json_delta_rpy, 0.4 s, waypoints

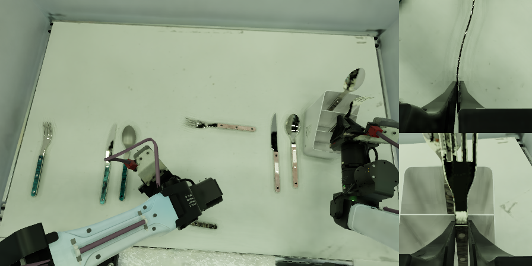R 400 -366 114, 99 -9 -7, -10 -100 0, 12. L 212 105 46, 47 45 -76, 69 -72 -1, 2. Camera 157 -4 749, 28 2 -96, 6 -100 -1

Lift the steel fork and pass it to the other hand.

{"right": {"position": {"x": 0.1, "y": 0.0, "z": 0.2}, "grip": 0.00}, "left": {"position": {"x": 4.0, "y": 1.0, "z": 18.8}, "rotation": {"roll": 0.3, "pitch": -1.4, "yaw": -0.4}, "grip": 0.00}}
